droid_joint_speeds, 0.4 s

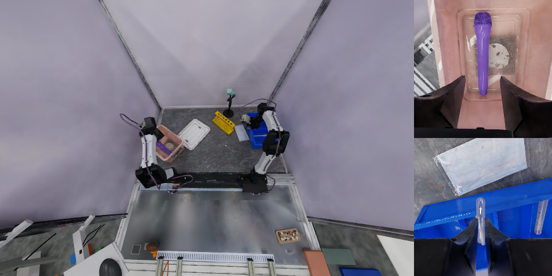R joints -6 108 95 -69 -18 -88, 389 -324 135, 17 31 -94, 98 -14 13, 10. L joints 17 70 67 -57 -19 -29, 247 422 199, 35 45 -82, 78 -63 -1, 50. Camera -164 12 955, 49 4 -87, 1 -100 -4

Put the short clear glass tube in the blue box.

[-0.21, 0.35, 0.51, -0.21, -0.03, -0.35, 1.00, 0.00, 0.00, 0.00, 0.00, 0.00, 0.00, 0.42]
